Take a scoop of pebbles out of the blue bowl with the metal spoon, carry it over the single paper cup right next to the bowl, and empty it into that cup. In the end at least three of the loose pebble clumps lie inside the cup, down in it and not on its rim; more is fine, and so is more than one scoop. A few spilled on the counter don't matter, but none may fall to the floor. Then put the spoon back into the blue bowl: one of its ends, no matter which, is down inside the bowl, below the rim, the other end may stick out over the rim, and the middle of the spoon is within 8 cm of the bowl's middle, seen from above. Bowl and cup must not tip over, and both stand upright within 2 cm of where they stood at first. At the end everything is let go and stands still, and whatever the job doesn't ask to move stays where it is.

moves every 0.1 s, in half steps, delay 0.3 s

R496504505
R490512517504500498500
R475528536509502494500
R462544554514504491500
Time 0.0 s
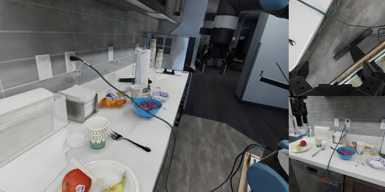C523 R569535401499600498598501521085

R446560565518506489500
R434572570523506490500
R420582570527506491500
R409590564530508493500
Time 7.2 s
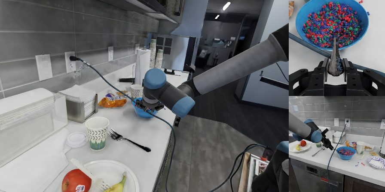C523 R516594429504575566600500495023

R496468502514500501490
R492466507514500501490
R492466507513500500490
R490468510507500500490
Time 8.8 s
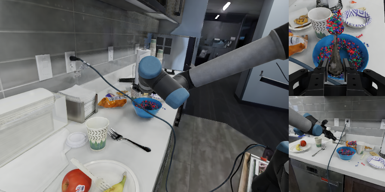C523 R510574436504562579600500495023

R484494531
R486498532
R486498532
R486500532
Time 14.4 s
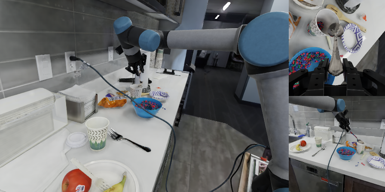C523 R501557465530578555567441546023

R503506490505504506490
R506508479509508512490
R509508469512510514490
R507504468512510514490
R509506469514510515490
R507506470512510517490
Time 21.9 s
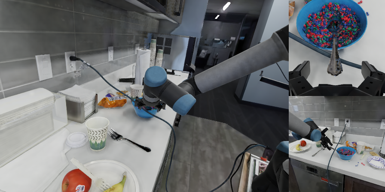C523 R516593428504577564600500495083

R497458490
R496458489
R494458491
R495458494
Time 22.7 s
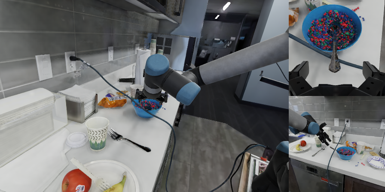C523 R516582425504577564600499495085

R497490498
R497490498
R497494498
R498496499
hold
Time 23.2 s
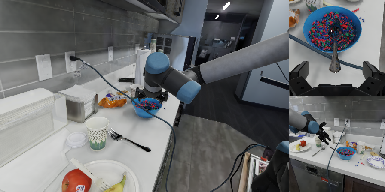C523 R516581425504577564600500495085

hold
hold
hold
hold
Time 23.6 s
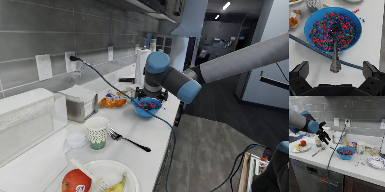C523 R516581424503576564600500495085

hold
hold
hold
hold
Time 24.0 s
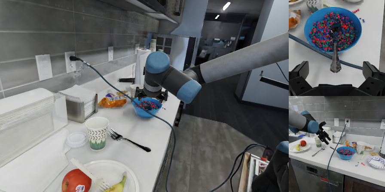C523 R516581424503576564600500495085

hold
hold
hold
hold
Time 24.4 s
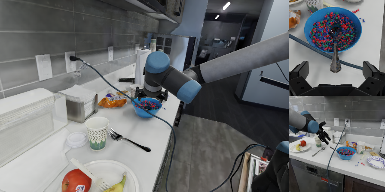C523 R516581424503576564600500495085

hold
hold
hold
hold
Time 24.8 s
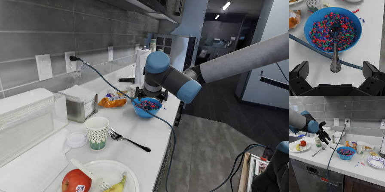C523 R516581424503576564600500495085

done
